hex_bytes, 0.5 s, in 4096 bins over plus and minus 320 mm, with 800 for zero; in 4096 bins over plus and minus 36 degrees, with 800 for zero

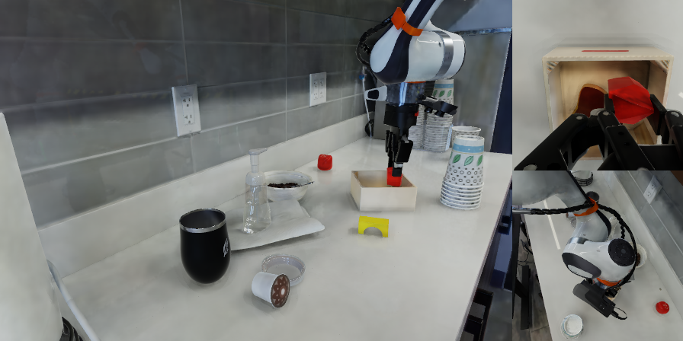R 338 275 807, -2 100 1, -10 0 -100, 37. Camera 368, -1 31 95, 100 4 0

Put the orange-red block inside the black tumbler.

579A417128027F7890FFB
